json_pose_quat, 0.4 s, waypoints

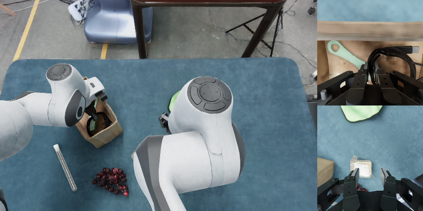R 406 -90 262, 4 8 -100, -62 -78 -9, 41. L 556 238 50, -2 -1 -100, -79 -62 2, 10. Camera 252 -38 876, 39 0 -92, 1 -100 0
{"right": {"position": [0.406, -0.090, 0.262], "rotation": [0.043, -0.943, 0.328, -0.008], "gripper": 0.041}, "left": {"position": [0.556, 0.238, 0.050], "rotation": [0.007, 0.899, -0.438, -0.005], "gripper": 0.010}}

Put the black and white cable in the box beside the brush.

{"left": {"position": [0.562, 0.241, 0.048], "rotation": [0.000, 0.900, -0.436, -0.002], "gripper": 0.000}}
